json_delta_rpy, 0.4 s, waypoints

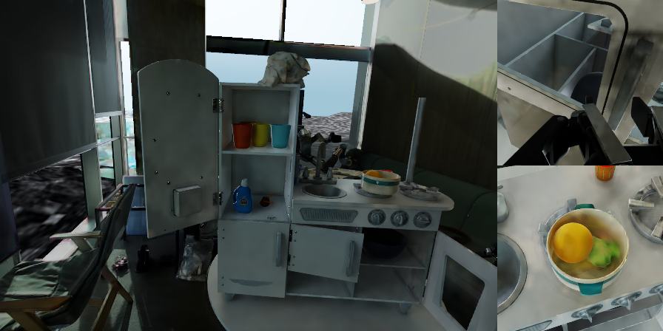R 381 -446 -123, 78 52 -34, 12 41 90, 43. Camera 50 510 318, 87 -44 -23, -45 -89 3

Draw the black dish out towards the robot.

{"arm": {"position": {"x": -26.0, "y": -20.4, "z": 49.1}, "rotation": {"roll": -3.0, "pitch": -0.8, "yaw": -2.5}, "grip": 0.49}}
